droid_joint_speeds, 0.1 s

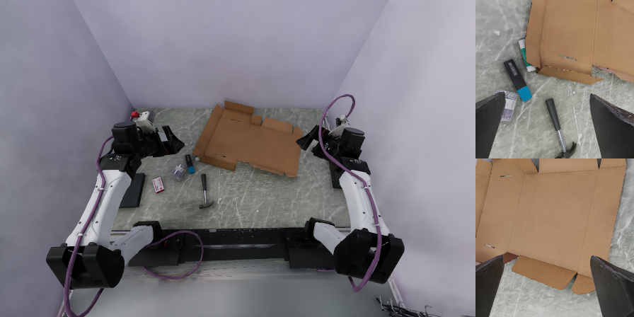R joints -13 61 48 -18 -24 20, 329 -302 215, 85 21 -47, -5 -87 -49, 90. L joints 1 60 53 -26 22 -14, 313 238 235, 78 -37 -50, -17 -90 41, 90. Camera -124 5 855, 52 -3 -86, -2 -100 2

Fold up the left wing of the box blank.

[0.47, 0.12, 0.08, -0.38, 0.74, 1.03, 0.00, 0.00, 0.00, 0.00, 0.00, 0.00, 0.00, 0.00]
